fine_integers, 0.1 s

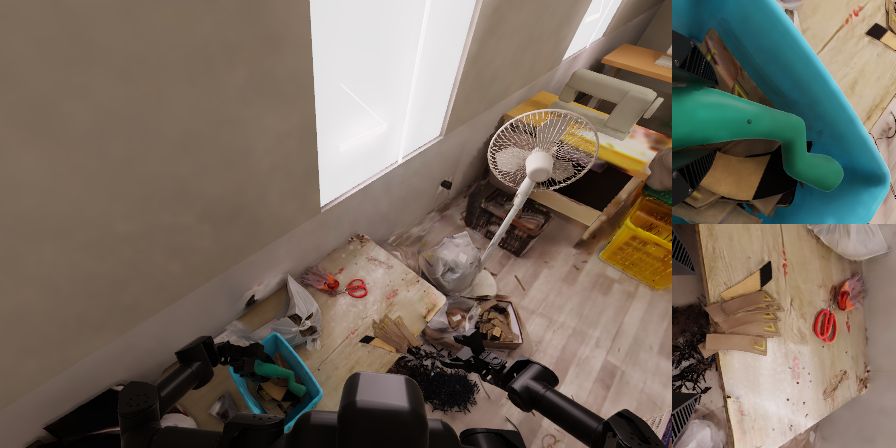R 410 -295 234, 57 47 -67, 64 -77 0, 88. L 308 349 148, 2 -56 -83, -100 -3 0, 51. Camera -62 69 1410, 66 4 -75, 6 -100 0
41020,-29532,23408,-24907,-8983,-10984,8822,30769,34924,14791,19115,-18627,5896,5118

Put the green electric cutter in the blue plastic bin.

41030,-29542,23410,-24906,-8983,-10986,8756,30702,34921,14381,19074,-18635,5895,977
